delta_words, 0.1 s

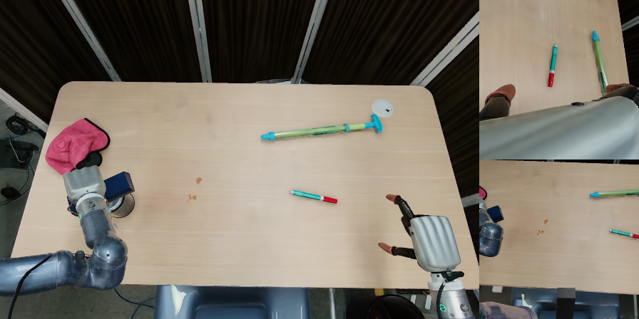R 341 659 104, -55 70 45, 7 -50 86, 101, tips -7 70 140, -9 158 141, -20 84 86, -32 86 70, -46 89 58. L -372 752 193, 0 100 -1, -47 1 89, 54, tips 2 88 126, 16 131 141, 21 81 89, 33 83 70, 50 84 62. Camera 892, 0 93 36, 100 0 0

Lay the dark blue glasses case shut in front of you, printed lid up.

L left 1 up 18 away 2 tipaway 0 close 12t500500500
